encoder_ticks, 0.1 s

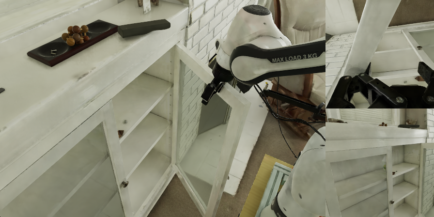R joints -5 -39 -20 -157 -11 133 -9, 368 -156 536, 24 -3 -97, 9 100 -1, 83. Camera 144 496 1088, 41 -62 -67, -83 -55 0
1989,1601,1824,267,1919,3562,1944,83

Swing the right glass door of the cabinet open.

1980,1606,1796,288,1919,3546,1915,83
